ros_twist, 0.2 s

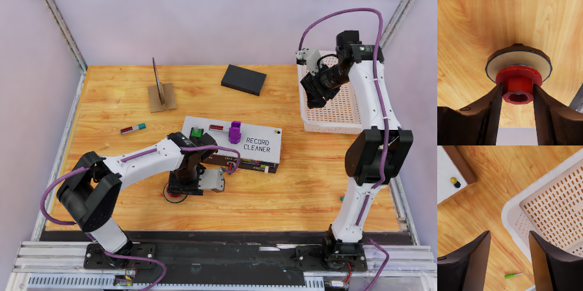R 439 -270 205, 32 39 -86, 78 -62 0, 44. L 197 150 69, -1 3 -100, -100 6 1, 35. Camera -171 17 974, 50 1 -87, 1 -100 0

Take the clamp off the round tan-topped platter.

right_twist: {linear: {x: 0.000, y: 0.000, z: 0.000}, angular: {x: 0.00, y: 0.00, z: 0.00}}
right_gripper: {position: 0.045}
left_twist: {linear: {x: 0.003, y: -0.002, z: 0.012}, angular: {x: -0.02, y: -0.02, z: 0.00}}
left_gripper: {position: 0.000}
